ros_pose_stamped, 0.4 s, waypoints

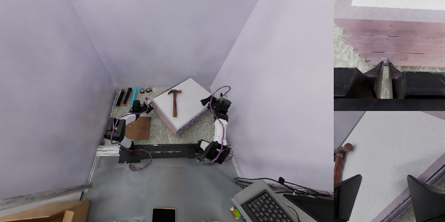R 341 -351 252, 93 15 -33, -4 -85 -52, 87. L 376 128 107, 56 -74 -36, -80 -61 0, 10. Camera -170 18 977, 51 -3 -86, -2 -100 3
right_pose: {position: {x: 0.3415, y: -0.3507, z: 0.2520}, orientation: {x: -0.796, y: 0.169, z: -0.541, w: 0.212}}
right_gripper: {position: 0.0866}
left_pose: {position: {x: 0.3761, y: 0.1277, z: 0.1065}, orientation: {x: 0.740, y: -0.365, z: 0.505, w: 0.253}}
left_gripper: {position: 0.0100}

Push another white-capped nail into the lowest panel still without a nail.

right_pose: {position: {x: 0.3416, y: -0.3507, z: 0.2523}, orientation: {x: -0.796, y: 0.168, z: -0.541, w: 0.212}}
left_pose: {position: {x: 0.3813, y: 0.1240, z: 0.1094}, orientation: {x: 0.739, y: -0.364, z: 0.507, w: 0.252}}
left_gripper: {position: 0.0029}
